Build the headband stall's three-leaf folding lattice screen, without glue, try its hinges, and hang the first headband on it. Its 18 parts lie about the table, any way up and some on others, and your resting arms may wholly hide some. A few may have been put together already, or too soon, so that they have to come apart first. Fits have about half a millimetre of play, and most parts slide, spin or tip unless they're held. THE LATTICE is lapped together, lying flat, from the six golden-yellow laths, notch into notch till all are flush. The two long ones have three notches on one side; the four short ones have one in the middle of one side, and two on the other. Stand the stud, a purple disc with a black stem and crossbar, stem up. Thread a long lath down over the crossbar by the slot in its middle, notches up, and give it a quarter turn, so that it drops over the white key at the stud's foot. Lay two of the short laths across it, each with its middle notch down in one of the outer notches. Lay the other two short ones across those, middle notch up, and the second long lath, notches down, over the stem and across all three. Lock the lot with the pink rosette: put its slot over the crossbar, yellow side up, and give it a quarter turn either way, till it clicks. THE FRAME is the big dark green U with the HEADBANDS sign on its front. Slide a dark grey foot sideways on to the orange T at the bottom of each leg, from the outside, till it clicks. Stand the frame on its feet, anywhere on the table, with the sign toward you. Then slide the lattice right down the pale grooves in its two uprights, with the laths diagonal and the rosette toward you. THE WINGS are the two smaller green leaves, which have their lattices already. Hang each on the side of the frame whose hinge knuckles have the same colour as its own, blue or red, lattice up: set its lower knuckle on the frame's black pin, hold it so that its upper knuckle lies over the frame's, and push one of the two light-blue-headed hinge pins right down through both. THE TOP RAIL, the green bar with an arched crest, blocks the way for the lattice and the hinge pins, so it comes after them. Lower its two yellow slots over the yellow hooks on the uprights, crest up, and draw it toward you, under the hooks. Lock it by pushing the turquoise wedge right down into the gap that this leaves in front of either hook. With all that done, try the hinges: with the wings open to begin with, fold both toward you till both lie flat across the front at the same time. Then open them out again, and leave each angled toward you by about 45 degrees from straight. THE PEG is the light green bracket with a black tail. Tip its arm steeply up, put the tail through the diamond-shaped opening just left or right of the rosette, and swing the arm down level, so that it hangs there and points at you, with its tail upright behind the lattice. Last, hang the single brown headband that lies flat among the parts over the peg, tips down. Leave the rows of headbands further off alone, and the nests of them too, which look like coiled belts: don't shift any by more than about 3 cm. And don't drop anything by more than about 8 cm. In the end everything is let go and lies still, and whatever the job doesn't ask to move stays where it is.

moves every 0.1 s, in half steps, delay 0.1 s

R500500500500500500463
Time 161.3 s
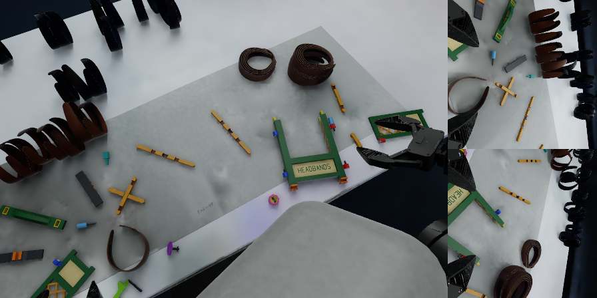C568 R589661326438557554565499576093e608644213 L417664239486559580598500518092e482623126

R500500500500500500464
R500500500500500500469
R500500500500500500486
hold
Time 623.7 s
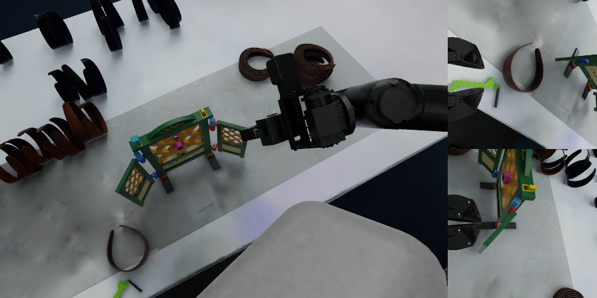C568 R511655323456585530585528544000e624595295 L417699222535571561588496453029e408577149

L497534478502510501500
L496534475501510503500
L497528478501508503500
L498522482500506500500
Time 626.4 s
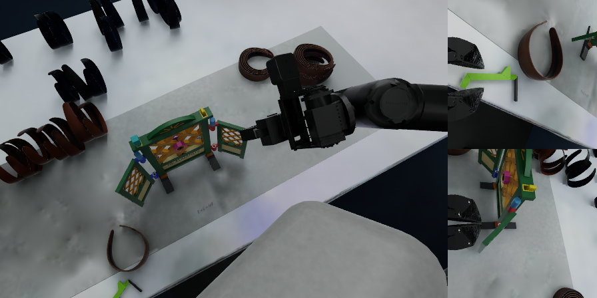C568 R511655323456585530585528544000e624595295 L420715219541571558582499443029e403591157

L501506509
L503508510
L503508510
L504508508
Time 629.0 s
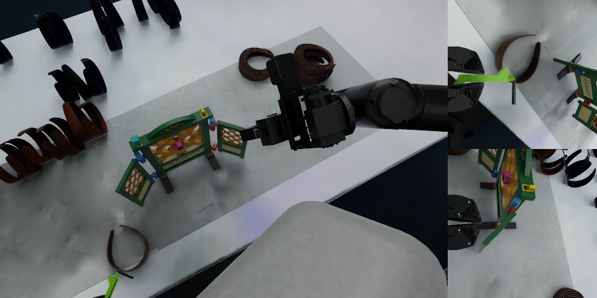C568 R511655323456585530585528544000e624595295 L426694227545567559589462475011e408575148

L530464547488476474490e497486509
L532468546487478476490
L535470549487478476490
L536472554490476475490
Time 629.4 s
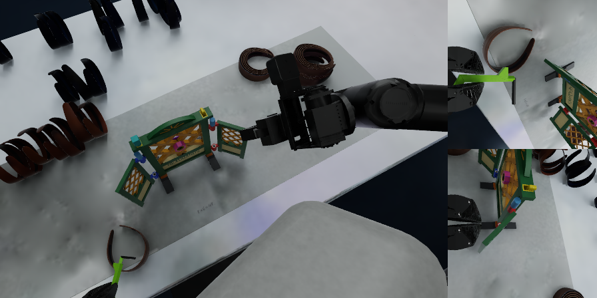C568 R511655323456585530585528544000e624595295 L432687236546564561583444497011e408573149

L536474558490478475490
L538478559488478474490
L539478563490476475490
L539480561490476475490
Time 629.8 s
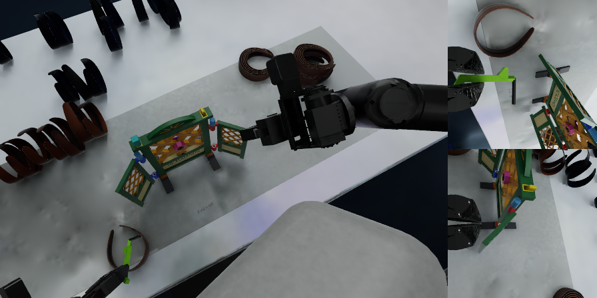C568 R511655323456585530585528544000e624595295 L439683247546562564569430517011e406576151

L540484559488478474490
L539484561490478475490
L539484561490478475490
L538486559488476474490
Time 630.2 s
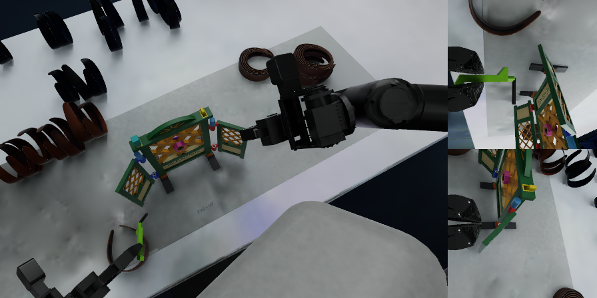C568 R511655323456585530585528544000e624595295 L447680258546559566550421535011e403582156

L536486560488476474490
L536486558488476474490
L534488557487476476490
L535488555487476476490
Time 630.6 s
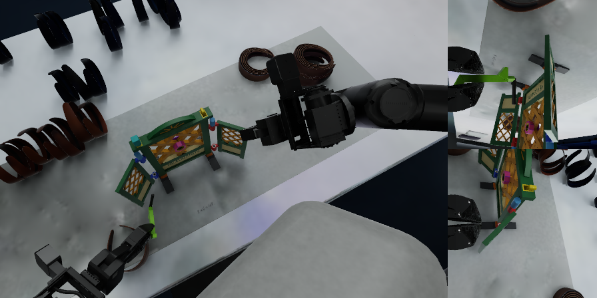C568 R511655323456585530585528544000e624595295 L454678270545557569526418551011e401589161

L535486555490478475490
L534488553490478475490
L530488553488476474490
L532488552488476474490
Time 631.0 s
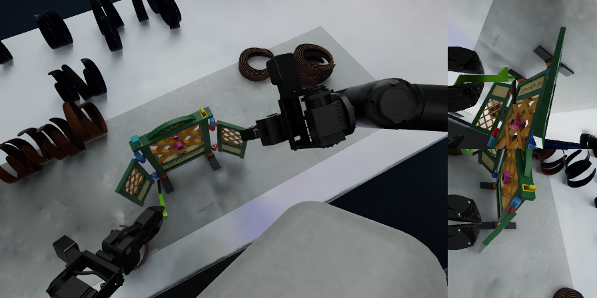C568 R511655323456585530585528544000e624595295 L461676280543555571500421561011e400595168

L530488551487476476490
L528488546489480477490e505546527
L520488533495488485490e508538514
L512494526497490490490
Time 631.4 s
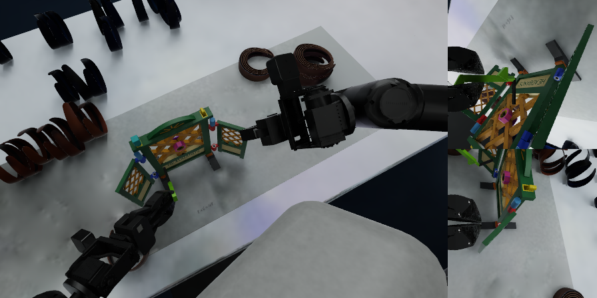C568 R511655323456585530585528544000e624595295 L467674290541555573478428566011e400603175

L511498523496492494490
L513496522498494495490
L510494519498496495490
L508498514
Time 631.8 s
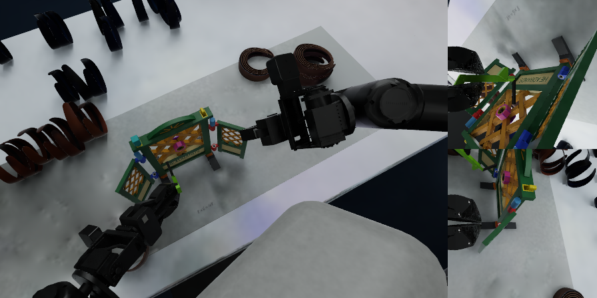C568 R511655323456585530585528544000e624595295 L469673294540554574471431566011e401608177

L503498514499496497490
L502502511
L503500510499496497490
L501500509
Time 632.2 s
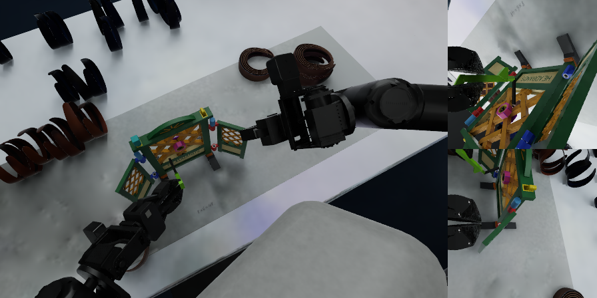C568 R511655323456585530585528544000e624595295 L471673297540554574469432566011e402612178

L501502509499498497490
L501502504e513524494
L497502501e510518491
hold
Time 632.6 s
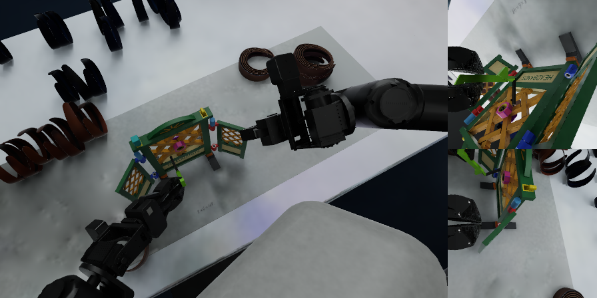C568 R511655323456585530585528544000e624595295 L471673298540554574467433566011e404615178

hold
hold
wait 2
L497496514
L494490528501500496490
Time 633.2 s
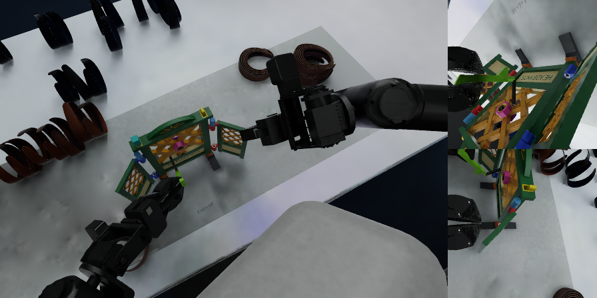C568 R511655323456585530585528544000e624595295 L471673298540554574467433567011e404616177

L490480535
L485478531e516528502
L485474529e520534499
L483474528
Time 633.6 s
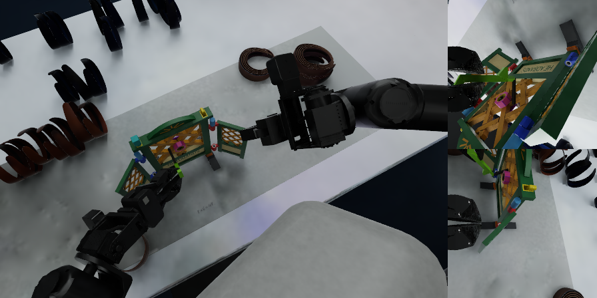C568 R511655323456585530585528544000e624595295 L470669304541553574467433567011e406619179

L481474529
L483474528504500501490
L484478526511500506490e522532497
L487482523516500508490e528540489
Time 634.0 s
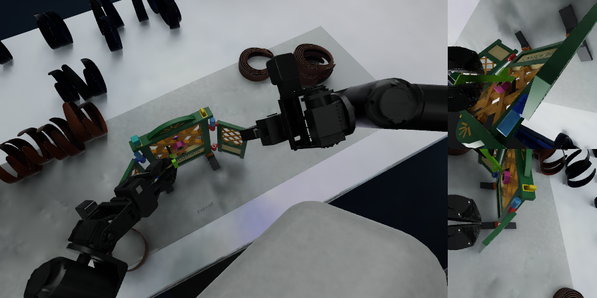C568 R511655323456585530585528544000e624595295 L466664309540552575467431565011e407622180

L496502511523498508490
L497516501529500515490
L504530489528500517490
L504532489530500517490e519518471
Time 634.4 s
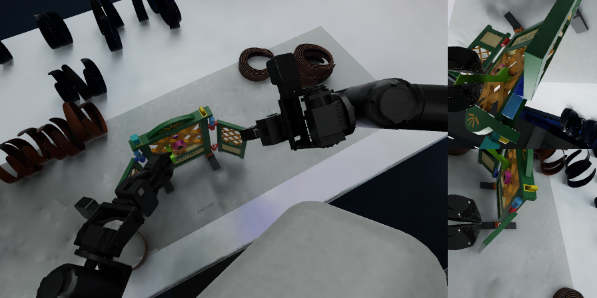C568 R511655323456585530585528544000e624595295 L465663312535540585474417550011e411627177

L506532489531502515490e524522475
L503534491529500515490
L500532494525500513490
L506530494519500511490
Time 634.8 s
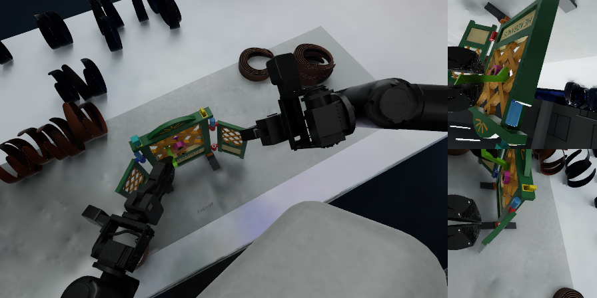C568 R511655323456585530585528544000e624595295 L465668311532523592486405528011e415630173

L502526494516500510490
L504516495509500503490
L501516496507500505490
L503512499511500506490
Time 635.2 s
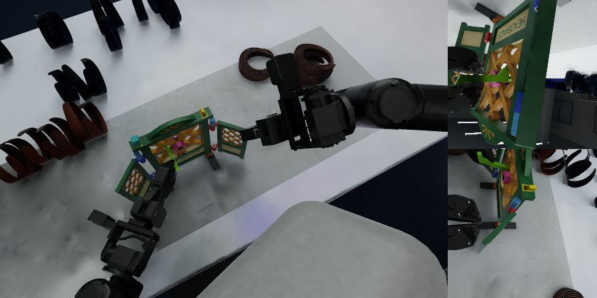C568 R511655323456585530585528544000e624595295 L466671310530514594492402518011e417633172

L503516497512500507490
L501516496512500507490
L501516496511500506490
L501514498
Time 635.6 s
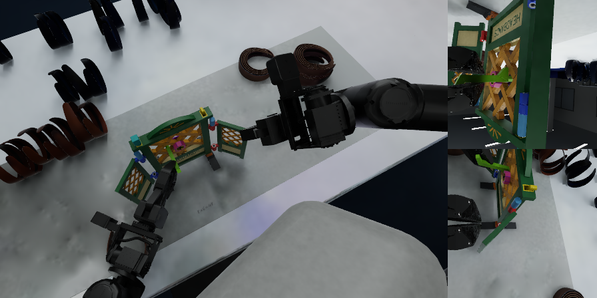C568 R511655323456585530585528544000e624595295 L466672310530506595497400508011e419635173

L501510498
hold
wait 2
L501506498502500501490
L501510498504498501490
